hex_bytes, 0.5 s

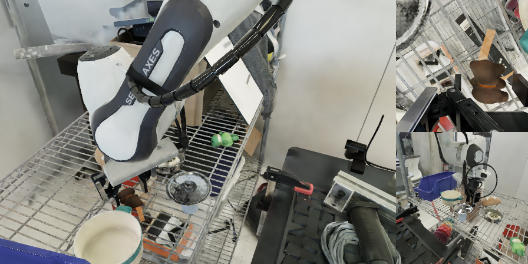R -154 540 469, 2 100 -1, -79 1 -61, 65. Camera 564, 0 61 80, 100 0 0

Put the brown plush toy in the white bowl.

7FC8057FC800800800421
